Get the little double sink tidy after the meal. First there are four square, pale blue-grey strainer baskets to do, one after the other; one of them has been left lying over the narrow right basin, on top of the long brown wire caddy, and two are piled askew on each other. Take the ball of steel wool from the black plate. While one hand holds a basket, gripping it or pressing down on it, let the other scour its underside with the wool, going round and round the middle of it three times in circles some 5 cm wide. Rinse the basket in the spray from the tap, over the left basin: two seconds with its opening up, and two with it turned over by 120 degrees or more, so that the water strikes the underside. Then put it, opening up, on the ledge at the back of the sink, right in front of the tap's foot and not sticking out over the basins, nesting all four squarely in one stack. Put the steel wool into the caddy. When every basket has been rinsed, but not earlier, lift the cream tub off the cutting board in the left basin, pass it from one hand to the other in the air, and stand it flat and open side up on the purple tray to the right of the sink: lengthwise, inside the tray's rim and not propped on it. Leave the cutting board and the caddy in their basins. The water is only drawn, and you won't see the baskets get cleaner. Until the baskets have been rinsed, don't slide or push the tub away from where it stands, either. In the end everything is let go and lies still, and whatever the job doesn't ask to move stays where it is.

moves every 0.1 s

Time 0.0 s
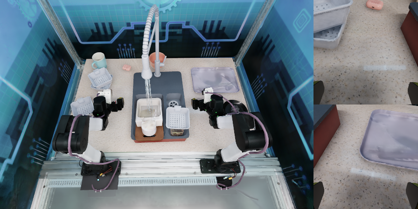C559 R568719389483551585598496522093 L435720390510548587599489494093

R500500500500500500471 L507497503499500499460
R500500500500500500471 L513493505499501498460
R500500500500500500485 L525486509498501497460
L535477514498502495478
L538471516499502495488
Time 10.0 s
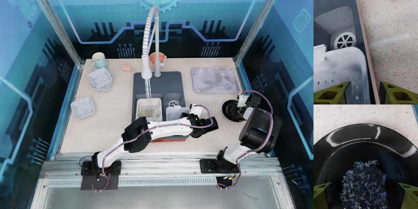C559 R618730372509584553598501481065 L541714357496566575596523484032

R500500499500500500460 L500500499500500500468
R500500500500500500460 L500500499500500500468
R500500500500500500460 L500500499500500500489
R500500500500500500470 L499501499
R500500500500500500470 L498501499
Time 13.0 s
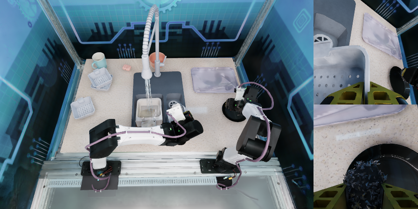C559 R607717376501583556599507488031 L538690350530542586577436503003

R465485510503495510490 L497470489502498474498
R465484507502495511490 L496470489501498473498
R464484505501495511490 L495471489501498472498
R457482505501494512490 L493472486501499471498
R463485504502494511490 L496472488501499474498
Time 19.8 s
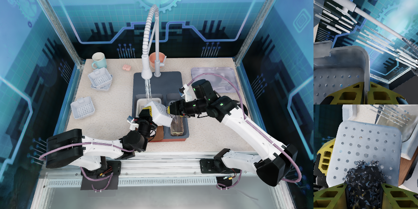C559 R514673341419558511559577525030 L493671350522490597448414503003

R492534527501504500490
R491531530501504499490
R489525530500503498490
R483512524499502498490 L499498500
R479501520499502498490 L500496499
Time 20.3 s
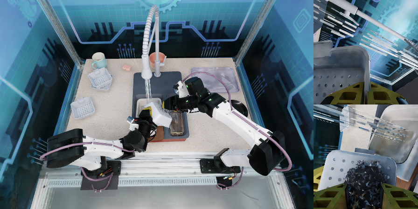C559 R508680352419557514559577524031 L493673351521492597451413504003

R476483504 L501494499
R475472487 L501495499
R489476473 L501495500
R504489467496502496490 L501495499
R521507466494502495490 L501497499
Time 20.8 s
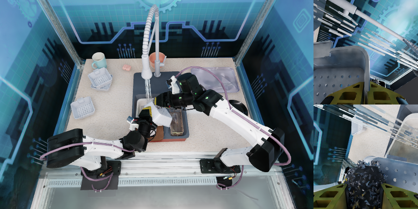C559 R500668348417554516556578529031 L493672351521491597449414503003

R528516467494502494490 L501497499
R535533479494502494490 L500498500
R537544490494502494490
R529550505494502494490
R519547516495500495490
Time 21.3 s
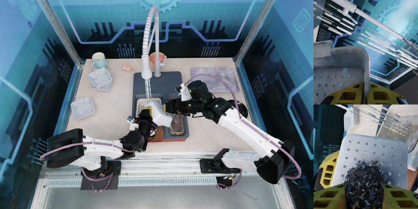C559 R511675344419556517559577523031 L493672351522491597449414503003

R503532520497497497490
R493524522498497498490
R483509518499497498490
R476495514500497499490 L499497500
R473478499501497500490 L499496500
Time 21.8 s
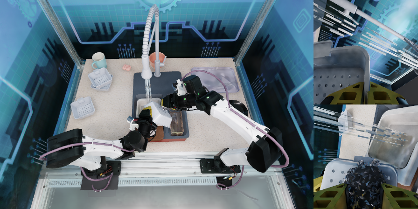C559 R506678354420558516560577522031 L493672351522492597450413503003

R474471483 L500497500
R489478471
R504490465496501496490
R520507465494502495490
R528516466494501494490
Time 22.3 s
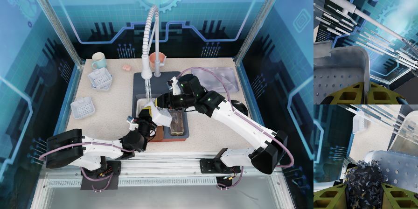C559 R502666346417553517556578529031 L492671351521491597449414503003

R535533478494502494490
R537546489493502493490 L501502500
R529551505493501493490 L501502500
R519548516495499494490 L501502500
R504535519497497496490 L501502501
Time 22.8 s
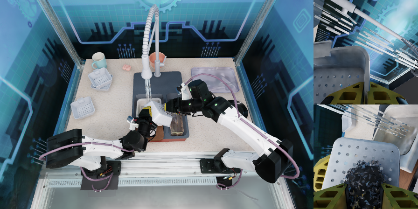C559 R511677347420557518560577523031 L492671351521490597448414503003

R494526520498497498490 L501502501
R483511516499497499490 L501502500
R476499513499497499490
R473482498499497499490
R473473483499497499490
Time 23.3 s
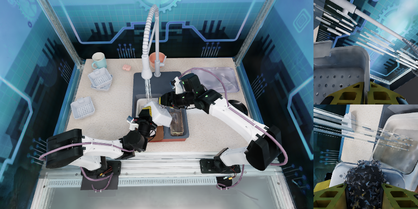C559 R504675354419556517559577525031 L493671351521491597449414503003

R488479469497499498490
R504492464495501496490
R521509464493502494490
R528517464493501494490
R535535477493502494490
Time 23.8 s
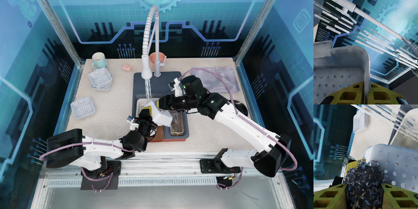C559 R503666344417553517556578529031 L493671351522490597448414503003

R537546489493502493490 L499502501
R529551505493501493490
R518548516495499495490
R504535519497497497490
R494526521498497498490
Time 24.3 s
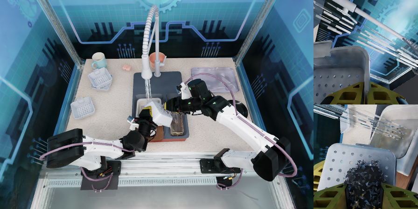C559 R511678348420557518560577522031 L493671351522491597449414503003

R487514514499496498490
R485504509499497498490
R485497504499497499490 L499498499
R486497501500497499490 L499498499
R490500500 L499498500
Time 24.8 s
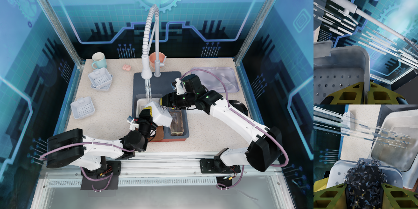C559 R506678354419557516559577524031 L493672351522491597450413503003

R489499498 L499498500
R488496497 L499498500
R491498496498500498490 L499498499
R495504495496500497490
R500510495495501496490
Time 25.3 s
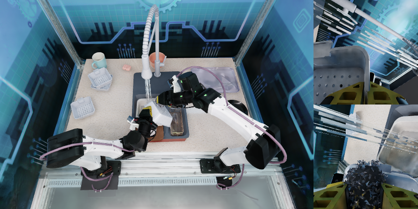C559 R502674354418555517558577526031 L493672351522491597449414503003

R501511496496501496490
R501511495496500496490
R502511495496500496490
R502511496496500496490
R502511496496500496490
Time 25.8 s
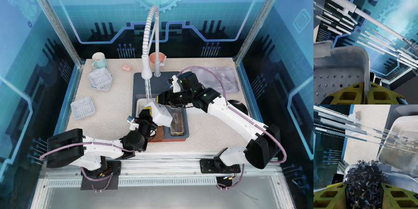C559 R502674355419556517558577526031 L493672351521491597449414503003

R502511496496500497490
R502510496496500497490
R502509496497500498490
R502508496497499498490
R501507496498499498490
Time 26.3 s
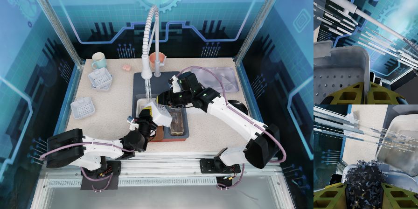C559 R502675355420557517559577524031 L493672351521491597450413503003

R501507496
R500506496
R500505497
R500505497
R500504497
R500504497
R500504497
R500504497
R500504497
R500503498
R500503498 L501498500
R500502498 L501498500
R500502498 L501498500
R500502498 L501498500
R500502498 L501497500
R500502498 L501498500
R500501498 L501498500
R500501498 L501498500
R500501498 L501498500
R500501498 L501498500
R500501498 L501498500
R505497500 L501498500
R510493502 L501498500
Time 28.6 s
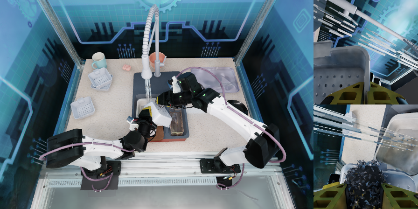C559 R503676354420558516560576524031 L492672351521492597450413503003

R523488496498498499490 L500498502
R534481491497496499490 L500498503
R529476490499496501490 L500499502
R528468483502495503490 L497502509500500501498
R528463478504495505490 L492505515500498503498
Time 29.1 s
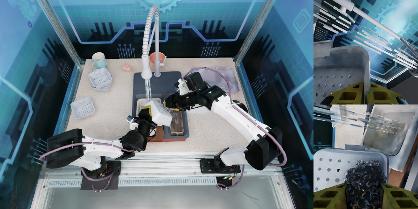C559 R513679349424565507565574517031 L492670352521489597446416502003

R529461476505495506490 L490507519500498503498
R529462473505495507490 L484509524501498504498
R528465472505496507490 L479513529501498504498
R520469480505497507490 L481516523500498505498
R514474491506499506490 L482523519498499508498
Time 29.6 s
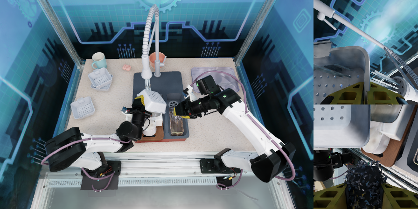C559 R522674336424565497564576516031 L483664362514479597438422492003

R509476503509501506490 L486530516496501511498
R507476509511502506490 L484534518495500513498
R505475512513502506490 L488534514494499513498
R504475514513503507490 L492534509494500513498
R504474515514503507490 L493535508493501512498
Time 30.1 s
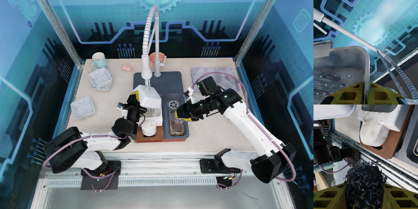C559 R523674333425565493564576515031 L477663367513474596437423488003

R503474516514504507490 L493537509492500513498
R503474516514504507490 L493538510491499513498
R502475515513503507490 L495538508491499513498
R499479513511502505490 L495539508490499513498
R497484512509501504490 L496540507490499513498
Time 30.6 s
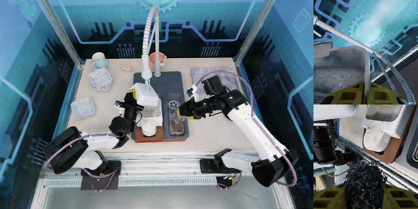C559 R525670335422562500561577518031 L474662369512471595437423485003

R496489509507500503490 L497541507489499513498
R498494505504500502490 L496541507489499513498
R499497502 L497542506489499513498
L499542505488499513498
L501541504488499513498
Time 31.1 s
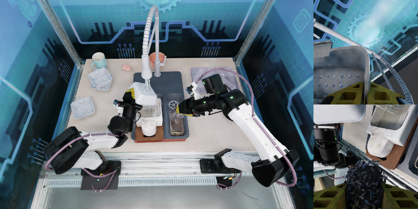C559 R524668337420560503560577522031 L472662370512470595438423484003

L501541504488499513498
L501541504488499513498
L501541504488499513498
L501538505489498512498
L502531505490499511498
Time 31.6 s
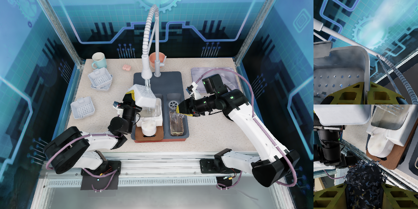C559 R524668337420560503559577522031 L472667370514475596441420487003

L502525505492499509498
L501518503494499506498
L501511502496499504498
L501508501497499503498
L501504501
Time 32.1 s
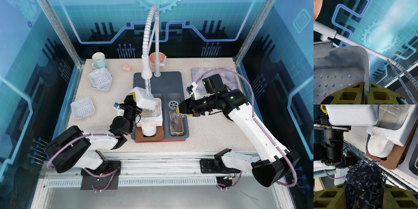C559 R524668337420560503559577522031 L473672371515482597446416492003

hold
hold
L498498500
L498498500
L498498500
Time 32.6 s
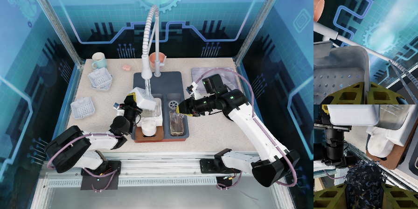C559 R524668337420560503559577522031 L473673371514483597447415493003

L499497500
L499497500
L500497500
L500497500
L500497500
L501497500
L501497500
L501498500
L500498500
L501498500
L501498500
L500498500
L500498500
L501498500
L501498500
L500498500
L500498500
L500498500
L500498500
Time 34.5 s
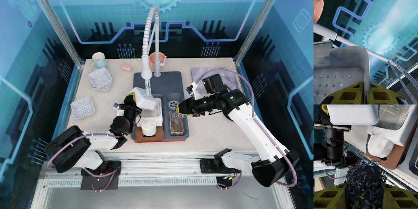C559 R524668337420560503559577522031 L472673371513482597447416492003

L501498500
L501498500500501501498
L503497500500501507498
L505495501500501512498
L508493501499502520498
L510492501499503526498
L513494501498504530498
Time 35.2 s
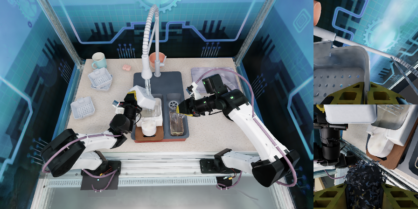C559 R524668337420560503559577522031 L474669372516483597459409491003

L515500502497505533498
L517505502496505535498
L516506502496506536498
L516506501497506536498
L516505500498507535498
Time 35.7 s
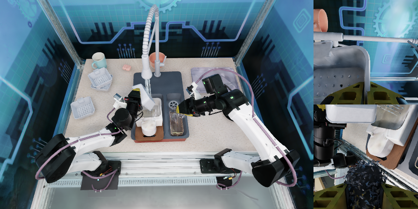C559 R524668337420560503559577522031 L480668373524492597493400494003

L516506500498507534498
L516506499499508534498
L516506498499509534498
L515506498500509533498
L515506497500510533498
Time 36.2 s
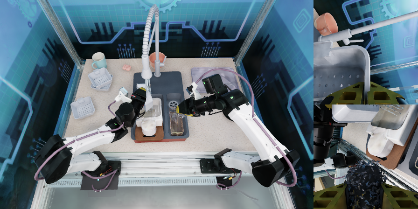C559 R524668337420560503559577522031 L486669374532503595529405493003

L515506497501510532498
L516508496501511532498
L516510495501512532498
L517513495501512533498
L518516494500513533498
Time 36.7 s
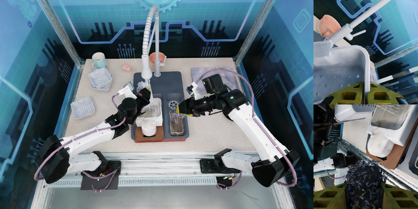C559 R524668337420560503559577522031 L491669374539512591558420486003

L518519494500514533498
L518521492500515533498
L517522491501515532498
L517522491501516531498
L516522490501516531498
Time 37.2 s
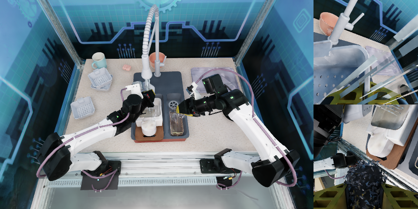C559 R524668337420560503559577522031 L496674372546525585579444474003

L515521490502517530498
L514520489502517530498
L513521488502518530498
L512522488502518529498
L510522487502519529498
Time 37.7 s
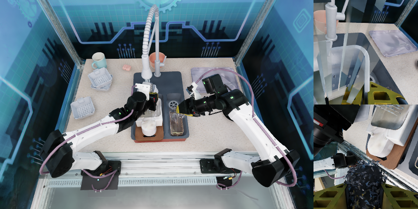C559 R524668337420560503559577522031 L500680370550537578586472458003

L509523486502520528498
L508523486503520528498
L506522485503521527498
L505523485503521527498
L504521484502521526498
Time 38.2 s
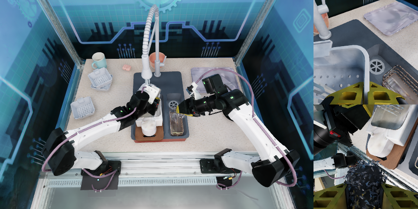C559 R524668337420560503559577522031 L501686367553549569579500439003

L503520485502520524498
L501517487501517519498
L500516487500515517498
L499515488500514516498
L498514488500514516498
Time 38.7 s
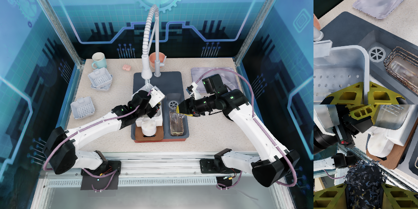C559 R524668337420560503559577522031 L502690364553558562566518427003

L498512490499512513498
L498511490499511512498
L497511490499511511498
L497510492498508509498
L497508493498506506498
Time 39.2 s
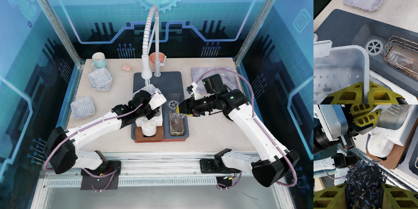C559 R524668337420560503559577522031 L501692362553562557556525421003

L498506495498504504498
L498505496497503503498
L498505496497502503498
L498505496497502503498
L498505497498501502498
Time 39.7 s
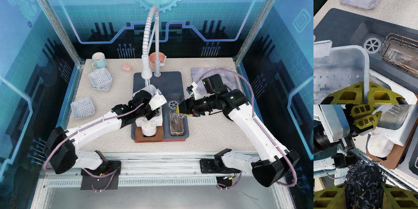C559 R524668337420560503559577522031 L501693361553564555552526419003

L498504498
L499503499
L499502500
hold
hold
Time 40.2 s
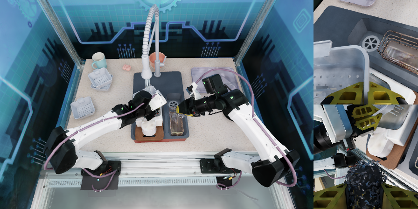C559 R524668337420560503559577522031 L501693360553566554552526418003

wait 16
L501501501
L501501502
L503506508499503501498
L506509514499506502498
L510512522500510502498
L515510525501514501498
L518506528503517499498
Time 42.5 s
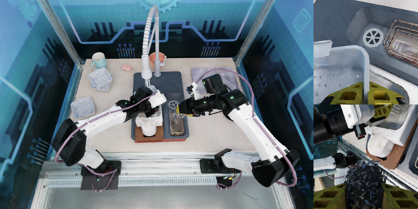C559 R524668337420560503559577522031 L500702367551571548546525414003

L519505529503518498498
L519502529504519498498
L519501529504519497498
L518499529505519496498
L517499529505519496498
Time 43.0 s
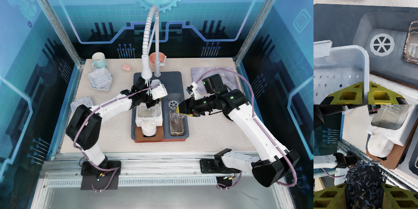C559 R524668337420560503559577522031 L504706381558571539531526408003

L516500528504519496498
L516500528504519495498
L514502524503518495498
L511504518502517496498
L510504512501515497498
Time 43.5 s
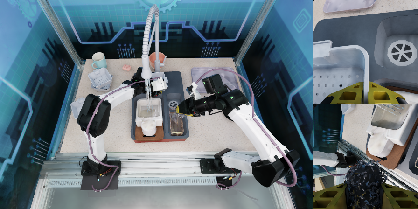C559 R524668337420560503559577522031 L506708395567566533517530406003

L508504507500513497498
L506505503499511497498
L505507500498510498498
L504508500497508498498
L504507500497508498498
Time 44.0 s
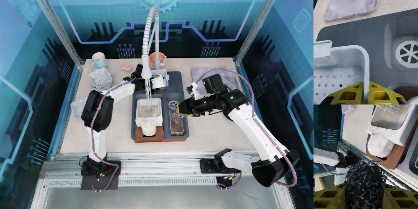C559 R524668337420560503559577522031 L507709400571564529509533406003

L504506498497507499498
L503506498497506499498
L503506497496506499498
L503506496496505499498
L503506495496505499498
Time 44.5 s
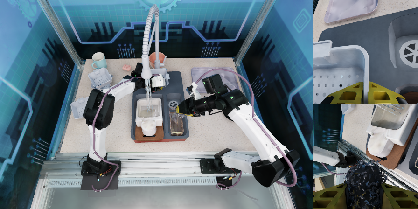C559 R524668337420560503559577522031 L508709402573563528507534406003

L502506493496504499498
L503505492496504499498
L503505493495503500498
L502505493496503500498
L502505494496502500498
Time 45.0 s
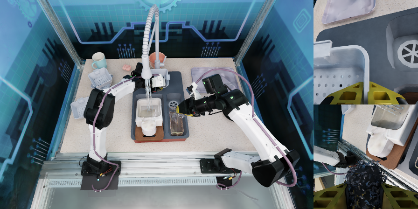C559 R524668337420560503559577522031 L508710401574563525505532405003

L501504494497502500498
L501503496
L501502498
hold
hold
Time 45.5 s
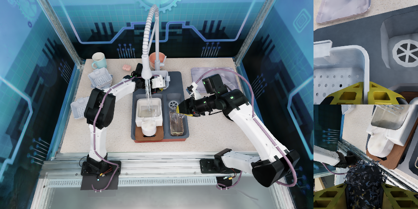C559 R524668337420560503559577522031 L508711400574564522504530405003

L501498501
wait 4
L500503501
L500506501499500500498
L500506501
L500508501
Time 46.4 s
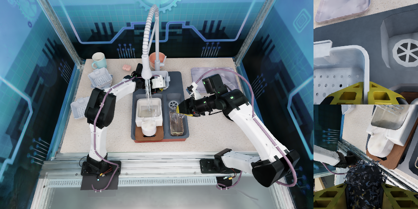C559 R524668337420560503559577522031 L508712400574564522503529404003

L500507501499500501498
L501507502
L501507502
L500506501
L500504501
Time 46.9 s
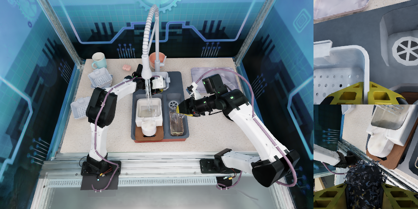C559 R524668337420560503559577522031 L508714400573565521503528404003

L500503501
L500503501
L500503501
L500503501
L500503501
L500502501
L499503501
L499502500
L499502500
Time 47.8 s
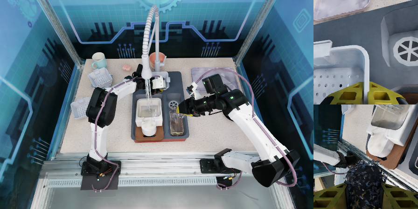C559 R524668337420560503559577522031 L509714401574564521503528404003

L499502499
L499502499
L499502499
L499502499
L499502499499500500526
L499502499499500500526
L499502499499500501518
